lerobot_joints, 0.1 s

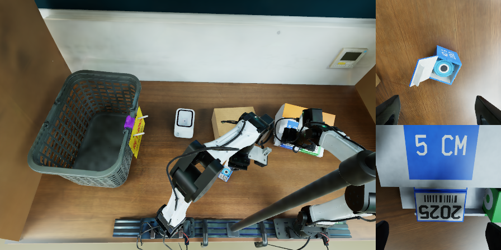R joints -4 89 53 -32 5 13, 344 -285 96, 39 -11 -92, -27 -96 0, 89. L joints -50 105 90 -75 0 53, 225 -5 148, -2 0 -100, -98 19 2, 69. Camera -119 211 940, 54 -3 -84, 0 -100 4
{"right_j1.pos": -3.8, "right_j2.pos": 88.8, "right_j3.pos": 53.0, "right_j4.pos": -31.6, "right_j5.pos": 5.0, "right_j6.pos": 13.3, "right_grip.pos": 89, "left_j1.pos": -49.5, "left_j2.pos": 105.4, "left_j3.pos": 89.9, "left_j4.pos": -74.9, "left_j5.pos": 0.3, "left_j6.pos": 52.9, "left_grip.pos": 69}

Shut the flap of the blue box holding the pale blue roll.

{"right_j1.pos": -3.8, "right_j2.pos": 88.8, "right_j3.pos": 53.0, "right_j4.pos": -31.6, "right_j5.pos": 5.0, "right_j6.pos": 13.3, "right_grip.pos": 89, "left_j1.pos": -48.8, "left_j2.pos": 109.0, "left_j3.pos": 91.9, "left_j4.pos": -75.6, "left_j5.pos": -0.9, "left_j6.pos": 38.6, "left_grip.pos": 71}
